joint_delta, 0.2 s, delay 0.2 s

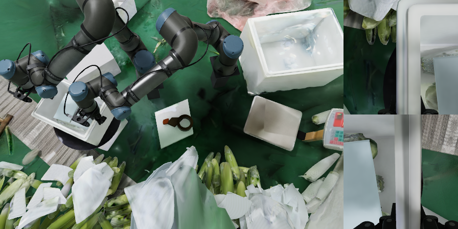R joints -160 -104 -102 -64 91 -35, 71 -815 388, 3 -1 -100, -57 -82 0, 24. L joints -154 -138 -53 -70 95 -30, 269 -557 386, 17 -13 -98, -57 -82 1, 24. Camera 620 -190 1453, -28 3 -96, 18 98 -2

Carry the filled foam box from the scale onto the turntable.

R500486485527500500482 L499495482527500500482
